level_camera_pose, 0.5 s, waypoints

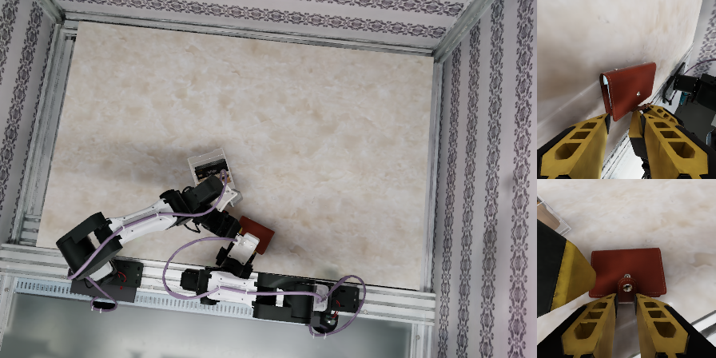R -68 1419 61, 32 75 58, 87 1 -49, 20. L -102 1406 109, 62 71 -33, 62 -70 -36, 38. Camera 1451, 0 98 18, 100 0 0
R483855265532575558587501451020 L474852277562571467562430464038

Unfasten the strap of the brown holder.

R483855265532575558587501451017 L473854277560573466564431466038
